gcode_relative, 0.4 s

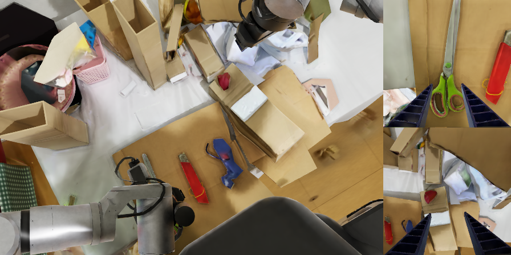R 424 -324 215, 17 6 -98, 4 -100 -6, 59. L 219 62 63, 13 0 -99, -3 -100 0, 51. Camera 186 -10 989, 17 -11 -98, -52 -85 0

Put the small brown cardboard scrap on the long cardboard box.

T1 G91 G1 X0.0 Y0.0 Z0.0 A0.0 B0.0 C0.0 S60.1
T2 G91 G1 X0.4 Y0.4 Z21.2 A0.0 B0.0 C0.0 S51.9
